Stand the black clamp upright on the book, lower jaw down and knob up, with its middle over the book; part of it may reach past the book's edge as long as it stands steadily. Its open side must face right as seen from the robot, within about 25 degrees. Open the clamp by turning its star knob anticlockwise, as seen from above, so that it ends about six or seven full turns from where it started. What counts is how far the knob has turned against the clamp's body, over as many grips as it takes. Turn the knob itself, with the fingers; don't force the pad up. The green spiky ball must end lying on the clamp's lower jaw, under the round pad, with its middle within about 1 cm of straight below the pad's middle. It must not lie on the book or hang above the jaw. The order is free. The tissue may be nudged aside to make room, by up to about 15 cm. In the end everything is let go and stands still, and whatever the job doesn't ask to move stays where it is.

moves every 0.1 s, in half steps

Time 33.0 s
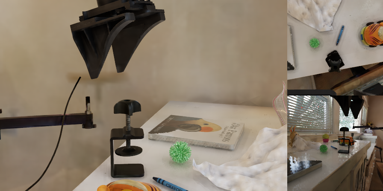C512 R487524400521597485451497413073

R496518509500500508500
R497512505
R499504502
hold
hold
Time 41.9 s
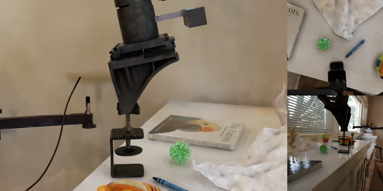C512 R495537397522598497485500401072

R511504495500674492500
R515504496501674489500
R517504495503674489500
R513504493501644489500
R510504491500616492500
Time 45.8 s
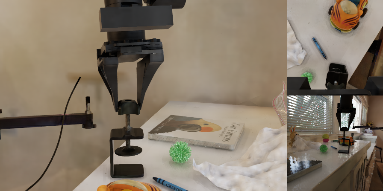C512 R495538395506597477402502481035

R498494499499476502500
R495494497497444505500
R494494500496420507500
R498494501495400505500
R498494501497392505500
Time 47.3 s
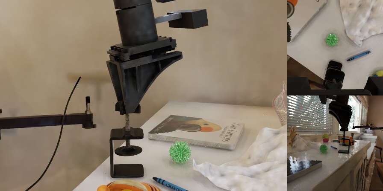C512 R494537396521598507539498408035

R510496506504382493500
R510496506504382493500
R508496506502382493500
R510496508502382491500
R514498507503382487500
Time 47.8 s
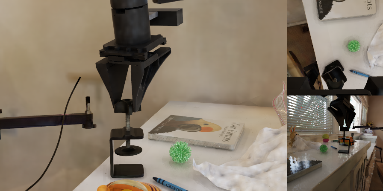C512 R493537396512597521590498455035

R515500509503382487500
R510500508501394489500
R506500507500404492500
R504500507502426493500
R503500505503446495500
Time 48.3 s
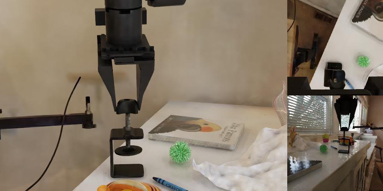C512 R492537395502597525599495512035

R503500505503466497500
R502500506501478498500
R502500506502488499537
R501500504502492499537
R497500503503514503522
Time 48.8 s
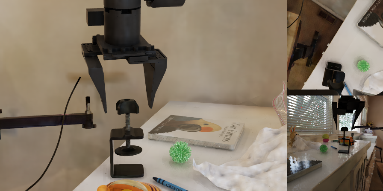C512 R493537395500597526597494523072

R494500502503536505500
R492500502503582510500
R490500501501618512500
R490498501502646514500
R491498498499660513500
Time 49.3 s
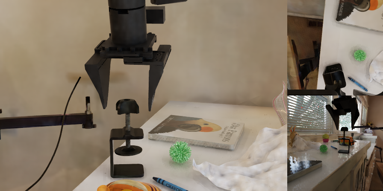C512 R493537397510596525595499469072

R495498497499666511500
R497498497496670509500
R499498496497672505500
R508498498496672501500
R512500497497674497500
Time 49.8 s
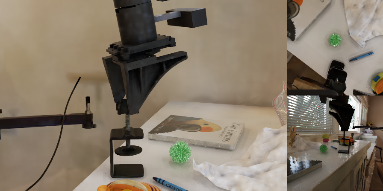C512 R493537397521598506525500403072

R514500498498674494500
R516500498500674492500
R516502498501674489500
R520500497503674487500
R520500497505674486500
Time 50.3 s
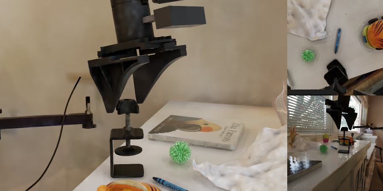C512 R494537396515598484430499429072

R513500495503644489500
R511500493502614491500
R511500493498574492464
R511500493498544494464
R511500493497524495480
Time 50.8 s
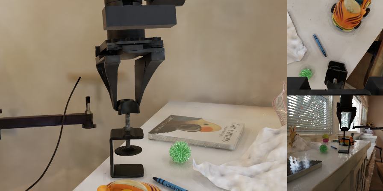C512 R494537395506597478403501477034

R507500494497514497500
R505500495497508497500
R504500493496506499500
R502500493
R503500497
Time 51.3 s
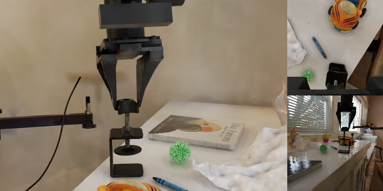C512 R495537395506597477402502482036

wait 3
R500504500
R498506501
R498506501
R498506501
R498506501
R498506501
R498506501
R500506500
R500506500
R498504501
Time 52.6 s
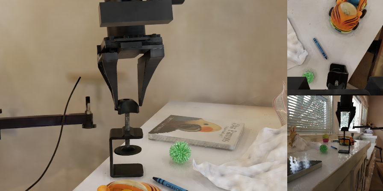C512 R495537395507597476402502482036

R498504501
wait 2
R496504499499488502500
R494504500499474502500
R491504498497444505500
R489504497494418510500
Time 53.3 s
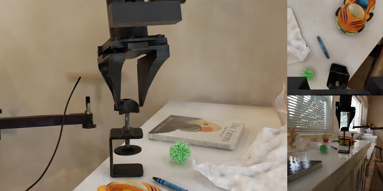C512 R496537395510597477405502467036

R485502498495400512500
R487502499496390509500
R492500502498386509500
R488500503499384511500
R488500503501384510500
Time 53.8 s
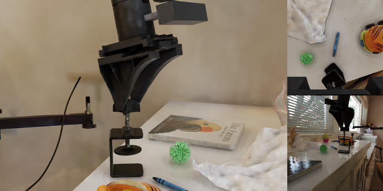C512 R495537395519597483444496417036

R495500505502382506500
R497500505503382505500
R495500505503382503500
R497500505503380503500
R498502507504380501500
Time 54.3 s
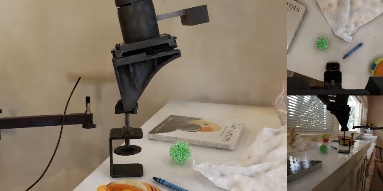C512 R495537396523597499511497401036

R499502504504380499500
R502502506503380497500
R503502505503382495500
R503502503503382495500
R501502504500382494500
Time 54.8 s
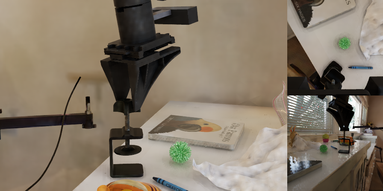C512 R494537396518597516573498432036

R503502505502382491500
R505502505502382491500
R505502505501382489500
R504502507502392491500
R503502510502402491500
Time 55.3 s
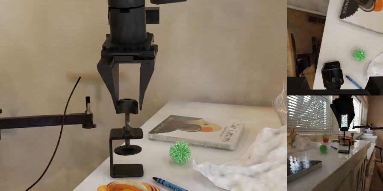C512 R493537395506597524600496493036

R498500509503424495500
R498500507503444497500
R498500507504464499500
R500500508503478497500
R500500508504488499536
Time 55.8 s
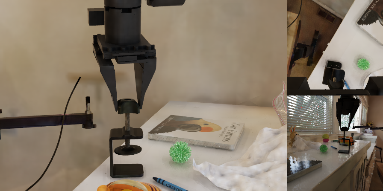C512 R493537395500597525597494522043

R498500509504492499536
R496500507505514503522
R491500504505534505500
R488500503504580509500
R486500504504618514500
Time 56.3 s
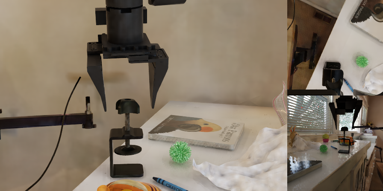C512 R493537396504597525600495503072

R484500502504646514500
R488500501501660512500
R491500498499666511500
R491500496499670511500
R495500497499672504500
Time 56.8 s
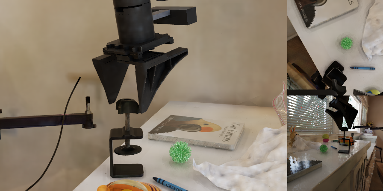C512 R494537397519597515561500421072

R502500499498672501500
R504502499499672498500
R506502498501672496500
R508502498502672493500
R508502498502672491500
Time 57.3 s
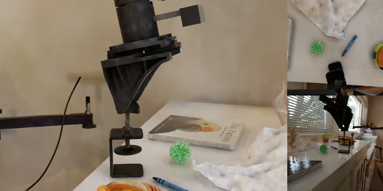C512 R495537397521597491464499407072

R510502497504674491500
R514502496507674486500
R512502497503644489500
R502502493502614493500
R502500493500574494464
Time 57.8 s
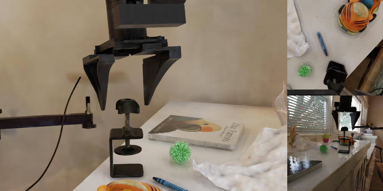C512 R494537395507597478405500468065

R509500494498544494464
R505500495497524497479
R503500495497512497500
R503500495497508497500
R503500495498506499500
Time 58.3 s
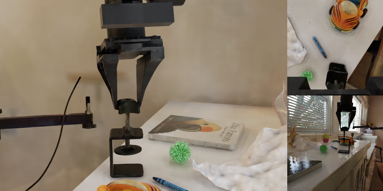C512 R495537395506597477402501481036

R501500496
hold
hold
hold
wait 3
R496500499501486502500
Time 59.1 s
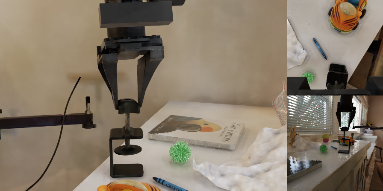C512 R495537394506597476402502482036

R496500499499474502500
R492500500497444505500
R490500501496418507500
R489500499496398509500
R489498499496388509500
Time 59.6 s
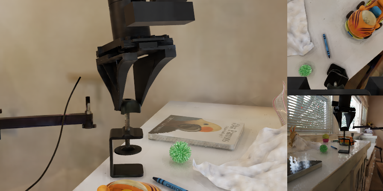C512 R495537394513596477415499447036

R490498503499384511500
R489498505499382511500
R493498506502380508500
R495498505503380505500
R495498505503380505500
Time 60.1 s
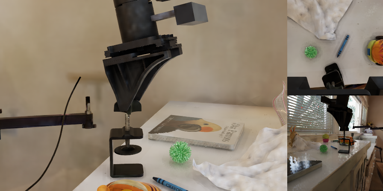C512 R495537395522597488469496405036

R493498506503380505500
R496498507505378503500
R498498507504378501500
R502498506504378499500
R503498505505378497500
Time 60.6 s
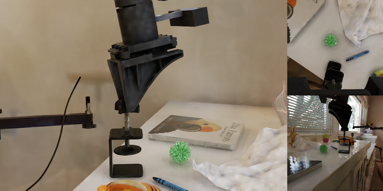C512 R494537396521597506538497407036

R504498507505378495500
R504498507505380495500
R504498507502380493500
R506498507504380491500
R509498510503380489500
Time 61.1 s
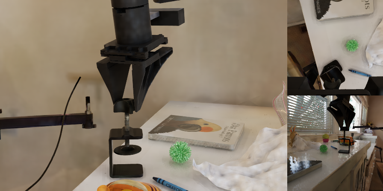C512 R493537395513597519589497454036

R509498510503380489500
R507498511504390491500
R505498511504400491500
R503498512504422493500
R501498512505442497500
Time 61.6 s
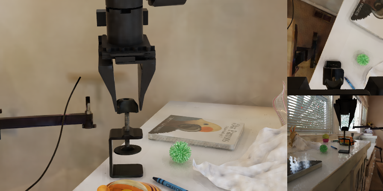C512 R493537394502597523599495511036

R499498511506462498500
R501498512508476498500
R501496512508486498536
R499498511506490498536
R496498509507512502522
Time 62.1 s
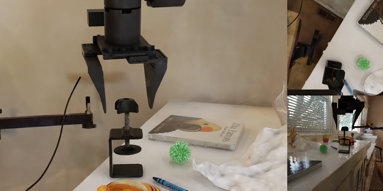C512 R493537395500597524597495522072

R494498508507532504500
R489498507506578509500
R489496505505616511500
R487496505503644512500
R488496503501658512500
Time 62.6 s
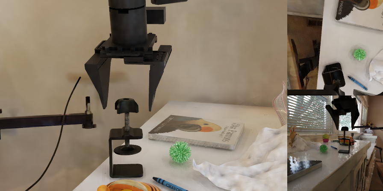C512 R493537396510597524595498469072

R494496500500666508500
R496496499498670507500
R498496499499670504500
R502496499498672501500
R508498500499672496500
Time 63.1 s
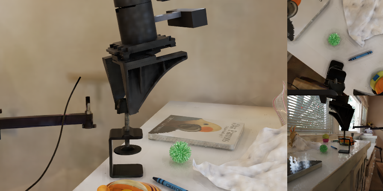C512 R493537397520598504524499403072

R513498501500672492500
R516498500501672489500
R515498500503672489500
R514498498505672488500
R518498499507670486500
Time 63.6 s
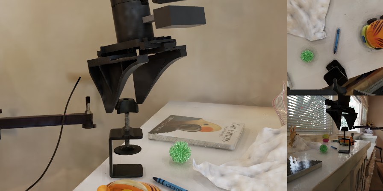C512 R494537396514597483429498429072

R514498498503642487500
R507498496502612491500
R507498494500572492464
R509496496500542492464
R507496496498522494479
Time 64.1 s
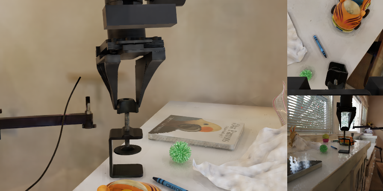C512 R495537395506597478403501477034

R503498495499512496500
R501498496498508499500
R501498496
R501496496
R501496498
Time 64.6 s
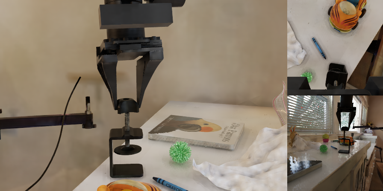C512 R495537395506597476402501482035

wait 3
R502496501
R502496501
R502496501
R504496501
R504496501
R502498501
hold
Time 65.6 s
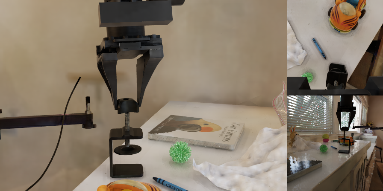C512 R495537394506597476402501482035

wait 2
R498502499500486500500
R498502499499474502500
R493502498497444505500
R487502499494418510500
R487502499494400510500
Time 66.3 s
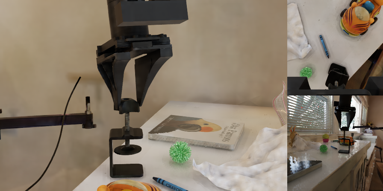C512 R495537394511597477410500457035

R487500499494390510500
R490500501498386509500
R488500503499384511500
R488500503501382510500
R491500504503382510500
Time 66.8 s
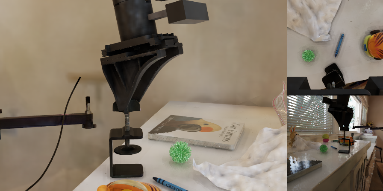C512 R495536395521597485456496410035

R493500506504380507500
R494500508503380505500
R498500507505380503500
R500500506504380501500
R500502506504380499500
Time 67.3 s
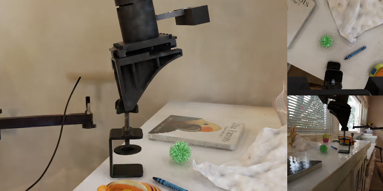C512 R494536396522597503525497403035

R502502508503380497500
R504502507503380497500
R503502505503380495500
R503502505502380493500
R506502507504380491500
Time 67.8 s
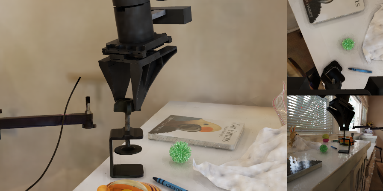C512 R494537396516597518582498442035

R506502507502380491500
R504502507502380491500
R504500507502392491500
R504500509502402491500
R503500510503424495500
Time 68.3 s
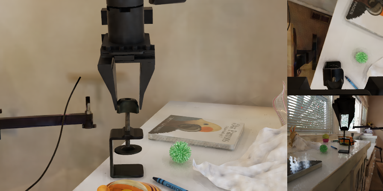C512 R493537395504597524600495504035

R498500509503444497500
R501500510505464497500
R501500510506478498500
R499500511506486500536
R497500511506490500536
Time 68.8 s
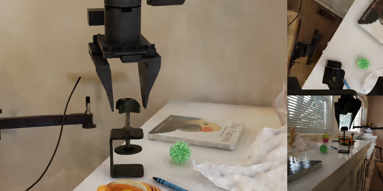C512 R493537394500597524597494522060

R494500510507514502522
R492500508506534507500
R489500505504580509500
R487500505505618511500
R490500503503646512500
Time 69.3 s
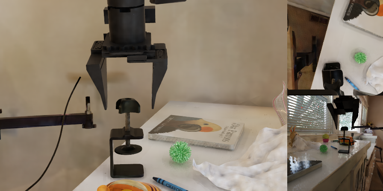C512 R493537396507597525599496486072

R485500500502658514500
R489500499501666510500
R494498500498670507500
R495500497499672504500
R499500498499672502500
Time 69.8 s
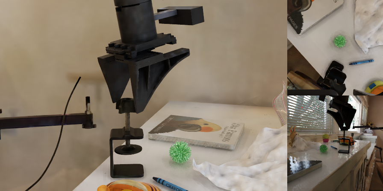C512 R494536397521597509543500410072

R504500499499672498500
R506500500500672494500
R510502499502672491500
R510502497504672491500
R512502497506672490500
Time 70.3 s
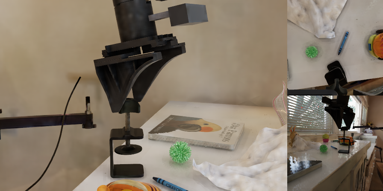C512 R495537396518597486445498416072

R514502498507672488500
R512500497503644489500
R507500494502614491500
R507500494500572492464
R509500496500542494464
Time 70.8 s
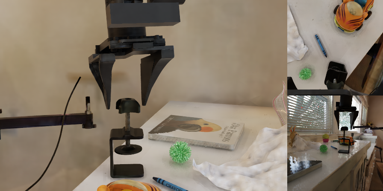C512 R494537395507597478403501474046

R505500495499524496479
R501500496498514499500
R501500496498508499500
R501500496498506499500
hold
